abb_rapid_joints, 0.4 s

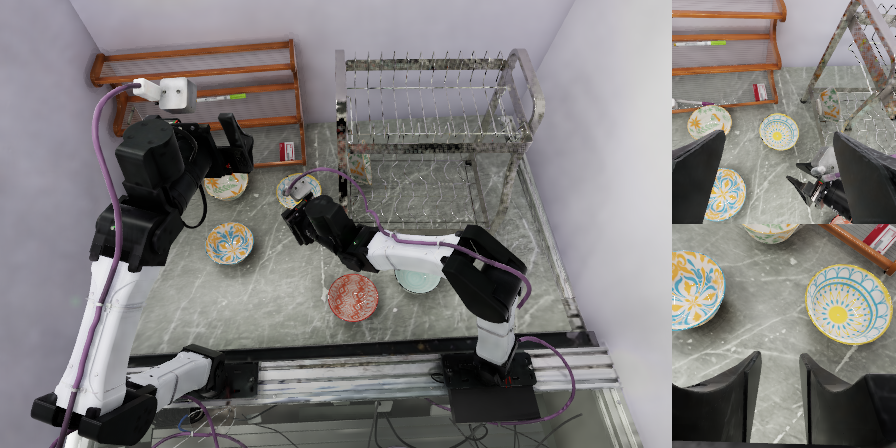R joints 55 109 68 18 12 1, 340 114 142, 69 62 -38, 69 -73 7, 34. L joints -18 65 90 -37 -7 -11, 319 209 448, 96 -21 -19, -18 -97 17, 90. Camera -162 33 973, 50 -2 -86, -4 -100 -1
T_ROB_R: MoveAbsJ [54.9,109.0,68.2,17.8,11.5,0.9], vmax, fine, tool0;
T_ROB_R: g_MoveTo 33.5;
T_ROB_L: MoveAbsJ [-18.4,65.1,90.3,-37.2,-6.9,-11.1], vmax, fine, tool0;
T_ROB_L: g_MoveTo 90.4;

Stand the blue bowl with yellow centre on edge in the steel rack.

T_ROB_R: MoveAbsJ [50.5,128.3,93.3,1.0,5.3,-19.8], vmax, fine, tool0;
T_ROB_R: g_MoveTo 33.9;
